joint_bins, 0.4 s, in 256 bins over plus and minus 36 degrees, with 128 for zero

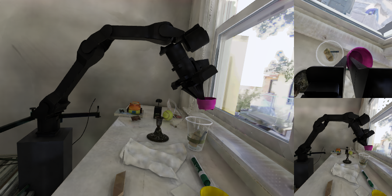R joints -22 126 127 -55 -2 -25, 518 -208 194, 55 -19 -82, -1 -98 22, 3. Camera 217 -619 248, 27 95 -14, 96 -26 8

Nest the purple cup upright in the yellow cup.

77 176 149 135 155 172 0
